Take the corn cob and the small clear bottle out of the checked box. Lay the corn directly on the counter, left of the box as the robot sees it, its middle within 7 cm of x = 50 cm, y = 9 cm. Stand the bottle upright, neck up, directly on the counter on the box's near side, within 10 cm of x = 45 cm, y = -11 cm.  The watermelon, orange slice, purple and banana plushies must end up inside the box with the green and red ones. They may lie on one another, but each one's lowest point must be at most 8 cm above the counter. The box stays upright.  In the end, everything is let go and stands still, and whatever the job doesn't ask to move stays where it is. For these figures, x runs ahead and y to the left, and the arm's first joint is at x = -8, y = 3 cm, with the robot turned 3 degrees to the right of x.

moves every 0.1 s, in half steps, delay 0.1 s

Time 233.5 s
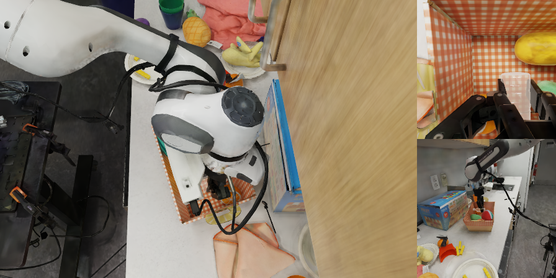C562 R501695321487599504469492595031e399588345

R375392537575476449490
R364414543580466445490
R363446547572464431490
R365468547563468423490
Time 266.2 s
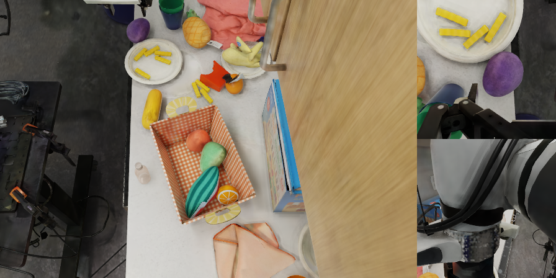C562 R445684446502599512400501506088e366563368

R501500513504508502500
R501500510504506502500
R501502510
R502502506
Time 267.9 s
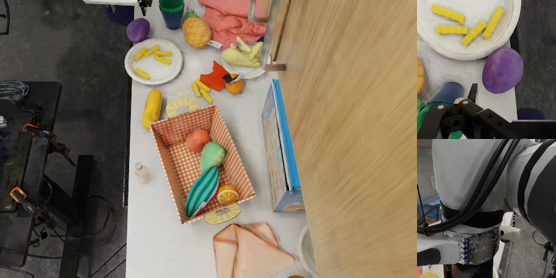C562 R445685447501599514400500510088e367563368

R518582524
R520596525
R518602524
R517594519
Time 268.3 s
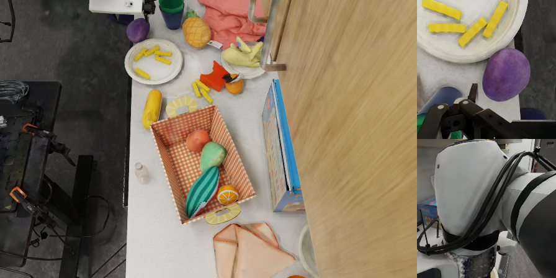C562 R445694450500599516400499510088e373567370

R516584515
R516560509495500497500
R514542506495500497500
R514522504495500497500
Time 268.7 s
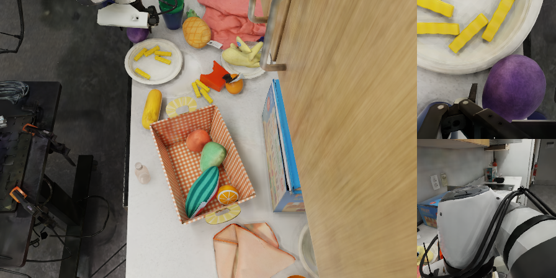C562 R446706452499599516401498510088e381573373

R514510501496500496500
R511504498495498494500
R512502495495498494500
R509504495493498495460
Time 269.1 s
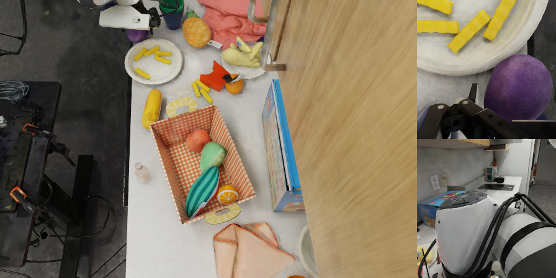C562 R447708453499599516401498510088e382574374

R509504495495498497460
R507504496495500497460
R503504497496500498460
R501504499497500500460
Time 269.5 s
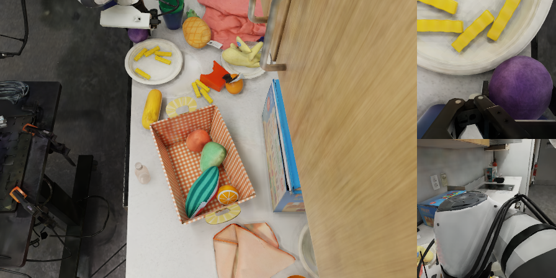C562 R448708453501599514401500510062e382574375

R500504497499500501460
R500502497499500501460
R499502496499500501460
hold
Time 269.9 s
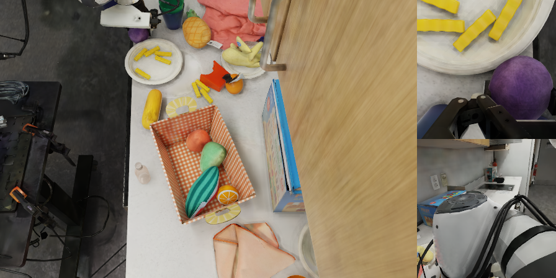C562 R448708453502599514401500510060e382574375

hold
hold
hold
hold
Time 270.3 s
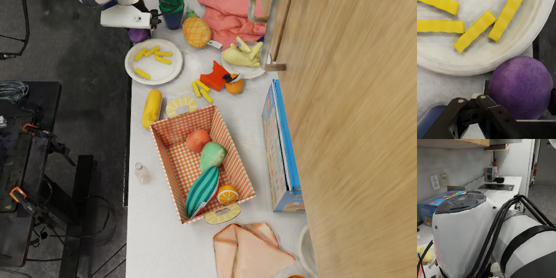C562 R448709452501599513401500510060e382574375

R501488501
R504476504
R511444506
R518414508
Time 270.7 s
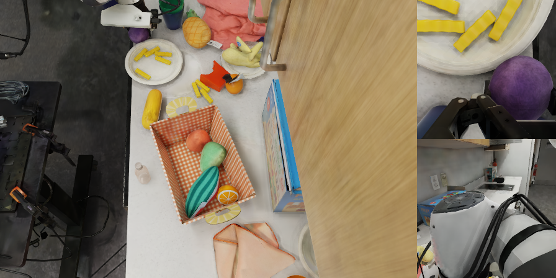C562 R448708452501599513401500510060e381574375

R528384486
R533366465
R534366430504506499490
R534376406506510500490
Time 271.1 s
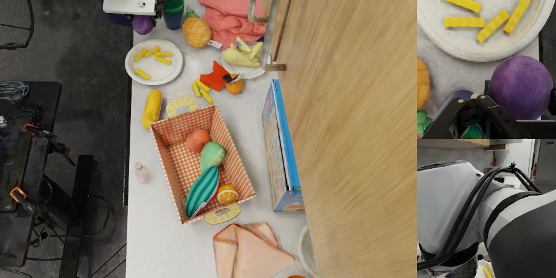C562 R454695450502599511401501512060e378571373

R529402376504522502490
R520428354503532503490
R514448338501540501490
R510458331501546501490
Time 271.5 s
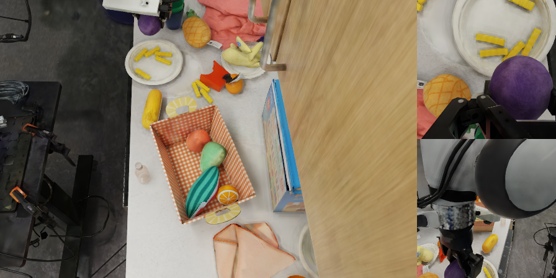C562 R463682433503599510403501525060e372565366

R509458329500552500490
R507458330500556500490
R508456335501556499490
R510458336501556499490
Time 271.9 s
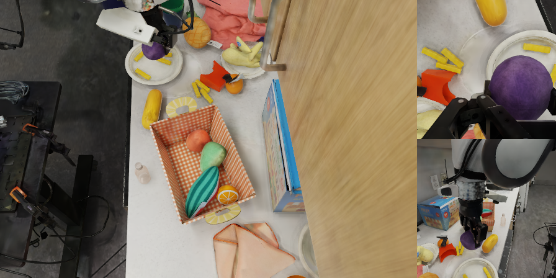C562 R469678406505600507413501549060e366561360

R514464338503556500490
R518470340503554500490
R525478341503554500490
R530484345501552499490
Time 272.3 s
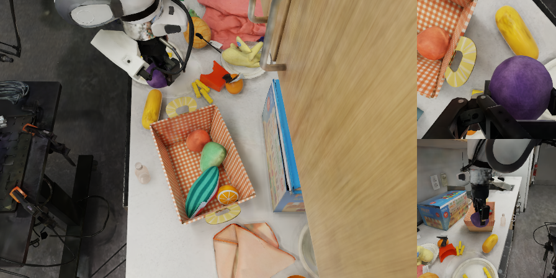C562 R474674379507600503430502571060e363559355

R537486352501550499490
R544486357500548500490
R547500375500542500490
R547514391499538501490
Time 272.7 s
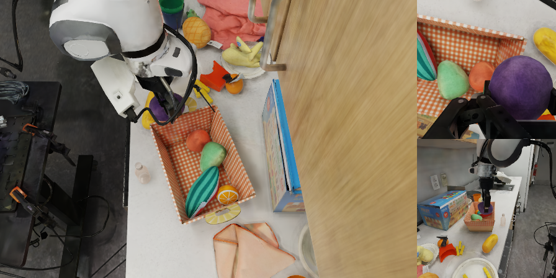C562 R479672355507600501451503587060e364560351

R543548422501528504490
R537572446501520507490
R531604472502512509490
R530624489501506510490
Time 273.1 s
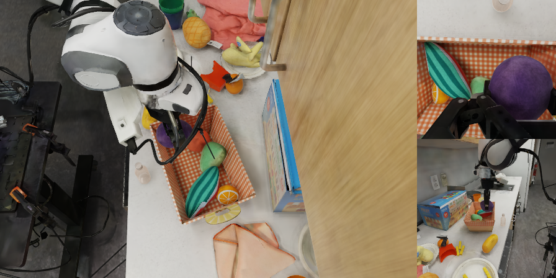C562 R483679342504600499464502593060e371563348

R528624499502502506490
R528616502503502503490
R525594501
R523574501
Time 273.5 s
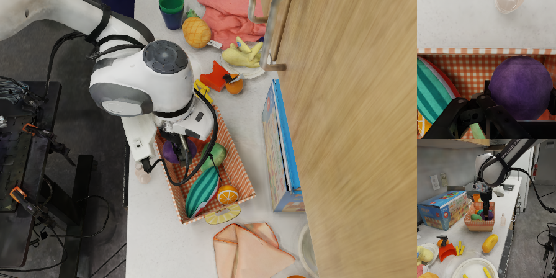C562 R484697341498600499466500594060e382570347

R520548501
R515530502
R514514501
R513504502
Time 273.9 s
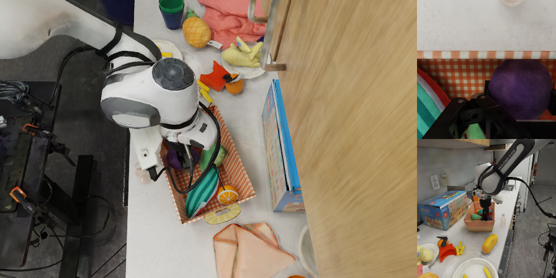C562 R485706341497600500466499594060e388574346

R513500502
R511498501
R511498501500500494516
R511500501500500494516
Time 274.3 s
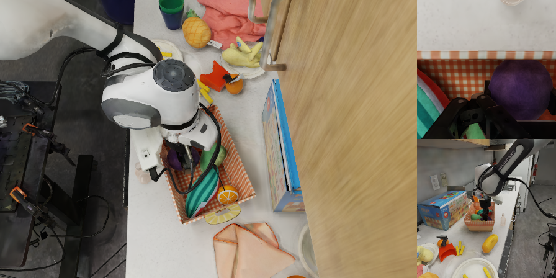C562 R485706341497600500466499594060e388575346

R508500500502500496516
R504500502500500497510
hold
hold
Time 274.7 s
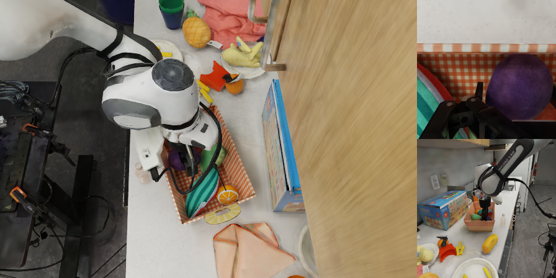C562 R487706340499600499466500594076e388575346

hold
hold
hold
hold
R497488500
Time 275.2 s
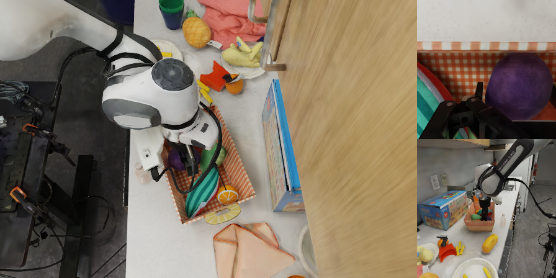C562 R487706341500600500466500594076e388575346

R497476500
R494440500499500496500
R494404500498500491500
R491368502496500490500
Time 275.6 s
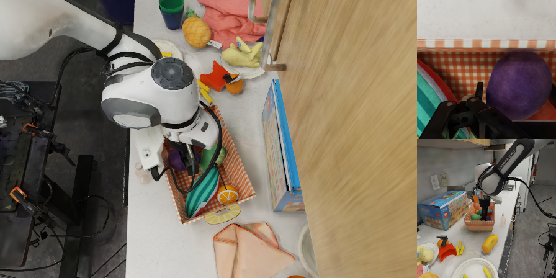C562 R488704341501600499466501594076e387574346

R481348506496500490500
R474358525499502490500
R475376544503504492500
R483412580512508492495
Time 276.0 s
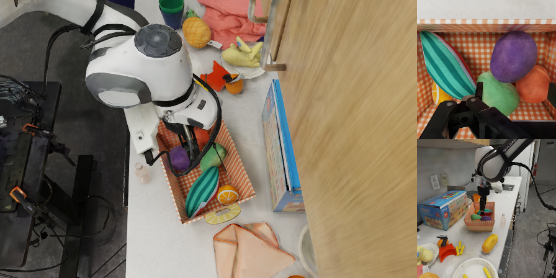C562 R490685342509600498467505594076e378567347

R492442609517512493495
R506468642526516490491
R516482662530518489500
R527492672532518488493
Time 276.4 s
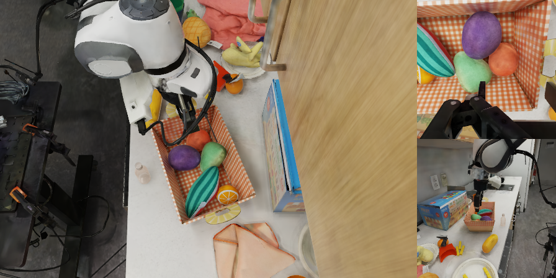C562 R492676357515599505473499596068e373564350

R532498672532518488500
R542508671528516489500
R550516667525514492500
R559524662520512496500
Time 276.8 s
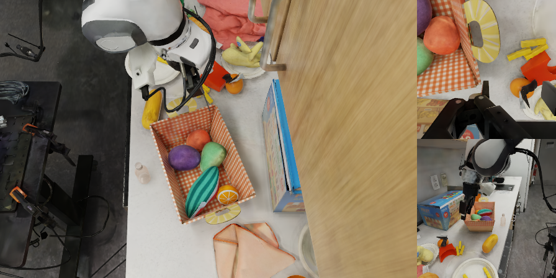C562 R496675382523596517480488597064e375565354

R567526660517510495500
R568526643514508498500
R565526630511506498500
R559522605509504498500
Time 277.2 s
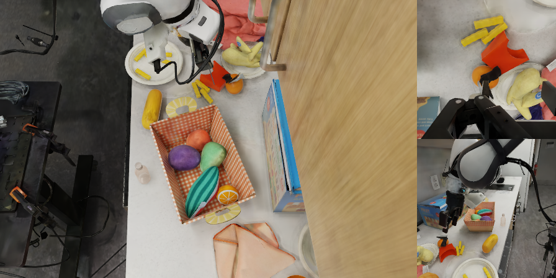C562 R503679405526594523484481597064e382570359

R552518585506504498500
R540512560
R533508543501502499500
R524504524
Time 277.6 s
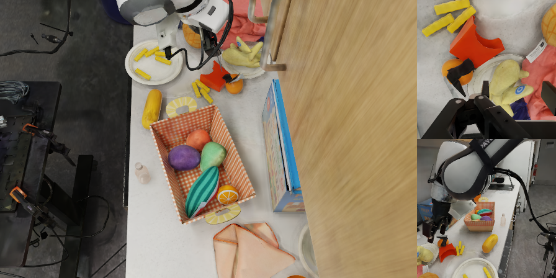C562 R508681417527593526486477596064e388576363

R519502512
R514502506
R511500506
R510500505
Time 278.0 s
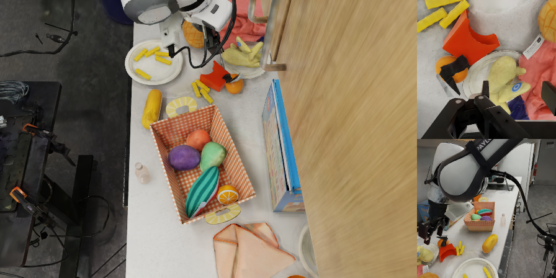C562 R509682419528592527486476596064e389577364

R507502505
R505502503
R503502503
hold
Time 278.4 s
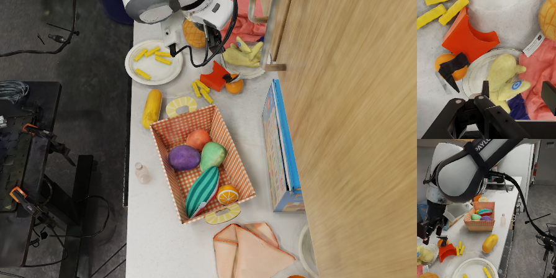C562 R511682419528592526486477596064e390578365

hold
hold
hold
hold
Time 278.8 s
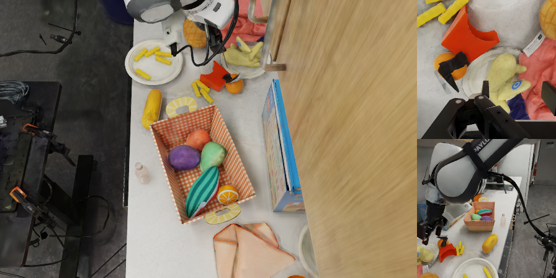C562 R511682420528592526486477596064e390578365

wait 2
R500508503501502499500
R505518506501506499500
R513544512501512499495
R523568520501518499495
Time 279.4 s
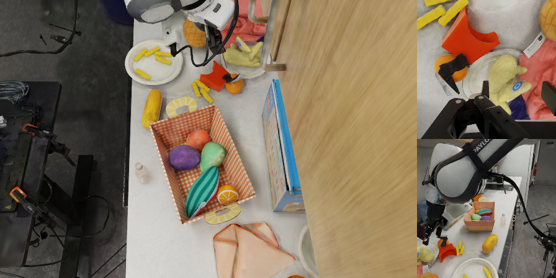C562 R511683420527593526487477597063e391579366

R531580523500518497500
R537584526500516497500
R538574522500510494500
R539562519500506494500
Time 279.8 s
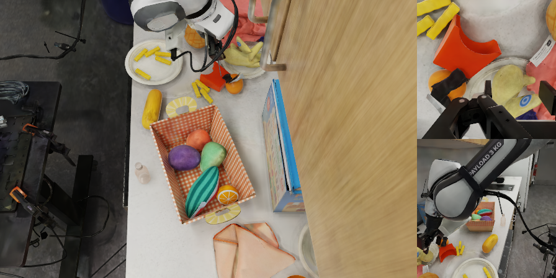C562 R512694422528593523496477597059e394584369

R537552515500502494500
R535546512
R531534510
R526526509500502494500
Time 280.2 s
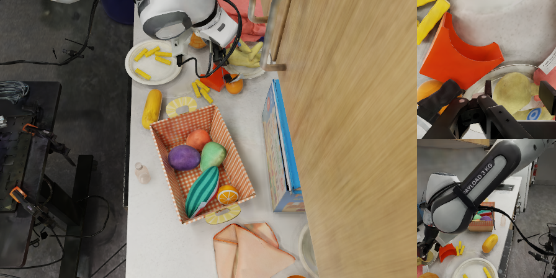C562 R515701424528593523497477597059e398590372

R519514507500502494500
R515508505500500494500
R513502502
R511500501
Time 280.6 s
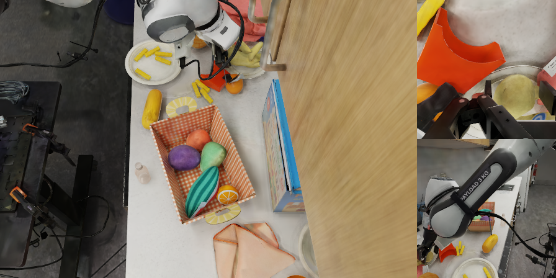C562 R517705425528593523497477597059e400594372

R511500501500500494460
R510502502500500494460
R507502499499500496460
R503500500500500497460
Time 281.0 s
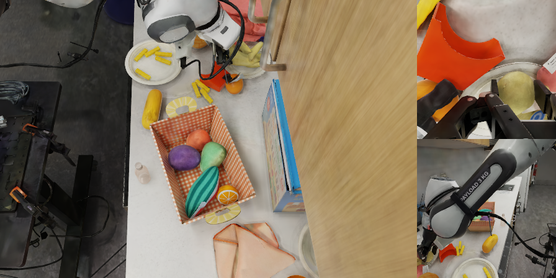C562 R518704425530593523497477597041e400594373

R500500500500500500465
R500498500500502500467
R500498500500502500467
R500498500500500500467
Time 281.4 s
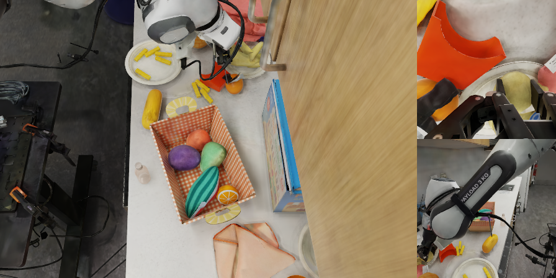C562 R518705425530592523497477597033e400594373

R496486498
R492474497
R481436493
R469400490
R446374473
R418364456
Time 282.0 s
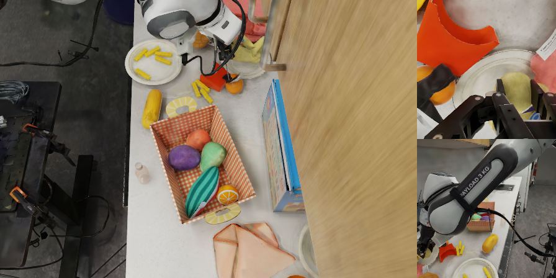C562 R520698426533591524496476597033e398591372

R384382424496500504490
R357402400496500504490
R334424377493500504490
R324436365493498501490
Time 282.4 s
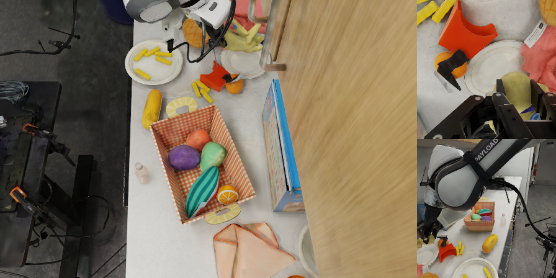C562 R511681418534591522497478597033e387577367

R324442357493494498490
R326444352493494498490
R348452338494494500490
R371460328493492501490
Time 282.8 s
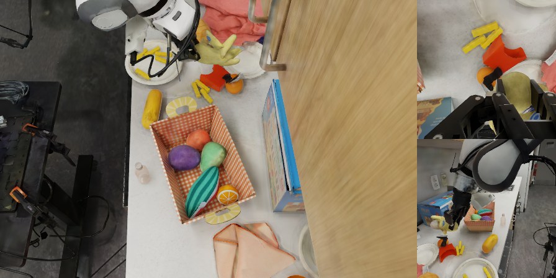C562 R493673399534592518497482598033e370563360

R404474317493492501490
R429486315493492504490
R446494325493492507490
R458496339494490508490
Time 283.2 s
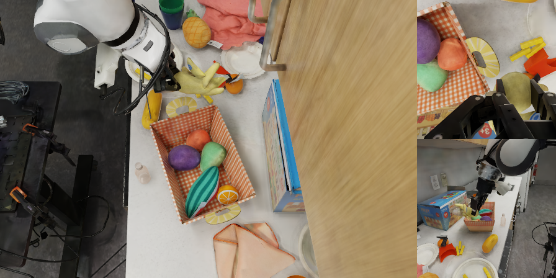C562 R484669371534593514496486599033e358557353

R465502368498490507490
R471506389500492506490
R480530424504494504490
R490552450508496503490
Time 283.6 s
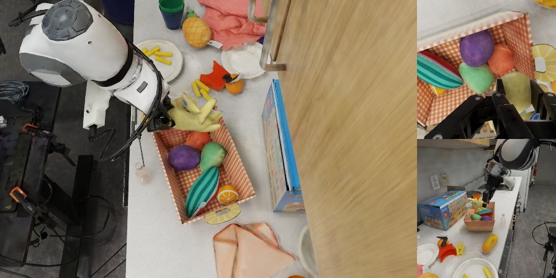C562 R482670349532594511495490599033e357557350

R497586476511496503490
R506608489513498502490
R509608495508498500490
R510598496506498500490
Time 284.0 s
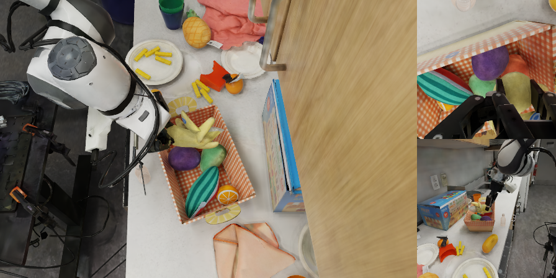C562 R481681344530594515496485599033e363559349

R508568500
R507542502
R503520503503496497490
R494518505504496499490
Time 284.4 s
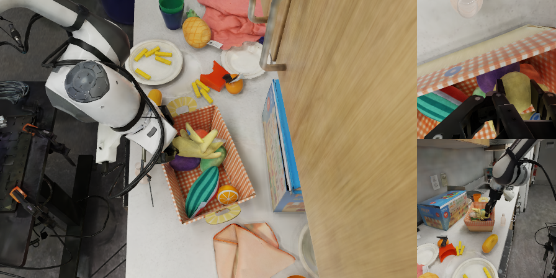C562 R483691343530594515497485599033e370562349

R493518507
R491518508
R491518508503496500521
R490518506503496500521
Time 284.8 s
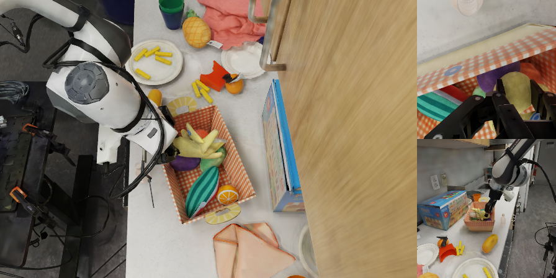C562 R483691343531594516497485599033e371563349

R490516506501496501521
R491514505501496501514
R494502500
R499492496
